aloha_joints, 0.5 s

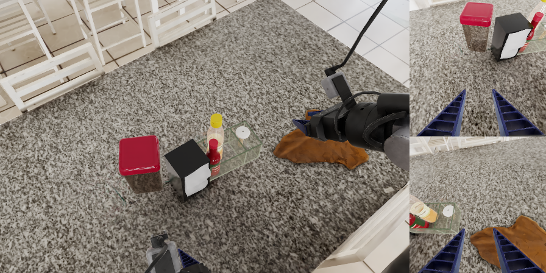R joints 16 -4 9 -133 0 58 -81, 367 -216 161, 79 2 -62, -4 -100 -8, 48. L joints 40 23 -10 -140 13 36 92, 270 215 154, 77 -18 -61, -24 -97 -1, 45. Camera 121 230 770, 46 -30 -84, -55 -83 0
[0.698, 0.404, -0.181, -2.438, 0.235, 0.626, 1.599, 0.43, 0.287, -0.076, 0.156, -2.325, 0.004, 1.012, -1.408, 0.46]

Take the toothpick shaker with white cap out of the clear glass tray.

[0.380, 0.540, -0.215, -2.356, 0.385, 0.786, 1.621, 0.35, 0.039, -0.010, 0.238, -2.200, 0.223, 1.272, -1.013, 0.41]
